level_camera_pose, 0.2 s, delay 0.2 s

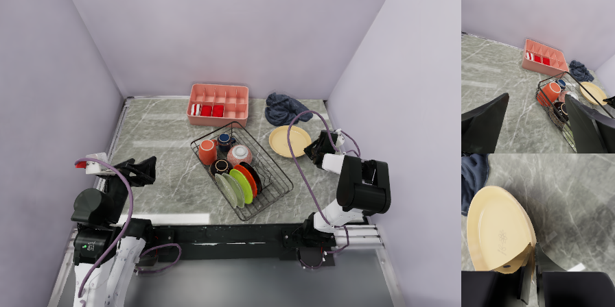R 381 810 513, 22 66 72, 67 44 -60, 6. L -264 554 306, 11 -3 99, 91 -41 -11, 86. Camera 857, 2 86 51, 100 -2 0
R595703378522566572567544440006 L434639326511497599591459489086

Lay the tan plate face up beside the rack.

R594702381520563575565549442000 L434638326
